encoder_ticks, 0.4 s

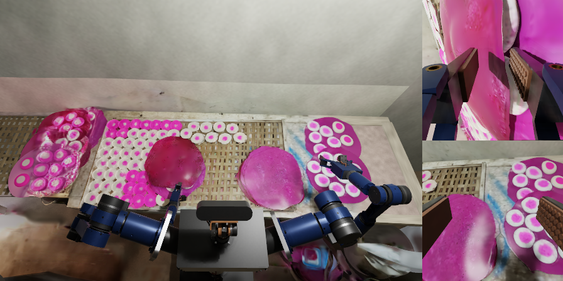R joints -100 80 149 -99 117 4, 318 -506 354, 76 3 -65, -2 -100 -7, 75. L joints 77 66 -122 43 95 -10, 289 216 38, 80 -5 -60, -59 12 -80, 31. Camera -188 32 1352, 51 0 -86, 1 -100 0
907,2958,3748,924,3374,2094,75,2921,2800,657,2538,3124,1934,31

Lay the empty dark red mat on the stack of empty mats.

907,2958,3748,924,3374,2094,75,2996,2824,736,2709,3111,1904,32
